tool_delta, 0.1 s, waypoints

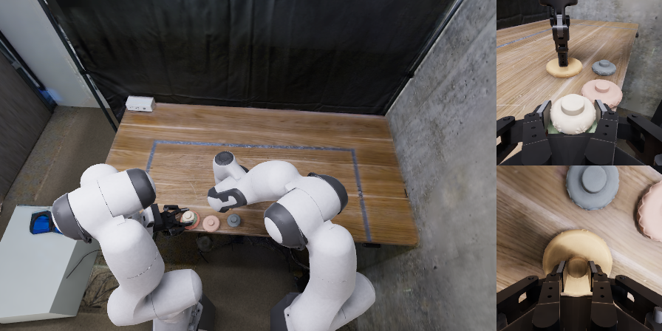R -66 1178 541, 0 100 -1, -89 0 -46, 26. L -235 1164 442, 85 40 35, 38 0 -92, 50. Camera 1215, 2 86 52, 100 -2 0

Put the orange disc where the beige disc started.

R500500500500499500474 L495499502501500501460
